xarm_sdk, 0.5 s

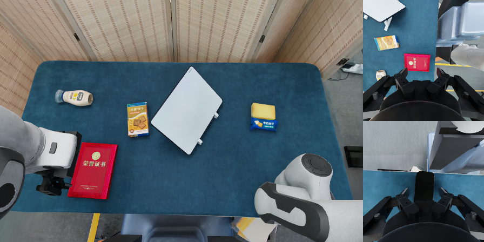R 247 -378 24, -25 -1 -97, -4 100 0, 85. L 319 253 304, -4 0 -100, -100 1 4, 85. Camera 234 -48 863, 37 2 -93, 1 -100 -1
right.set_servo_cartesian([246.9, -377.6, 24.3, -179.9, -14.6, -177.6])
right.set_gripper_position(849)
left.set_servo_cartesian([319.0, 252.6, 303.6, 177.7, 0.2, -90.5])
left.set_gripper_position(850)

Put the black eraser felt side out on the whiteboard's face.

right.set_servo_cartesian([247.2, -376.3, 25.6, -180.0, -14.5, -177.0])
